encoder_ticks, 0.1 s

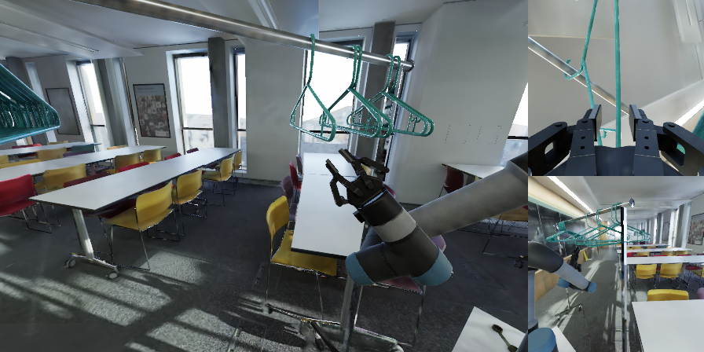R joints -153 -77 124 -271 -86 119, 348 349 586, 60 39 70, 30 70 -65, 30. Camera 25 695 681, 86 -42 -29, -43 -90 1
309,1168,3454,-1034,1075,3406,30

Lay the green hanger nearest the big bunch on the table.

326,1180,3401,-996,1062,3387,30
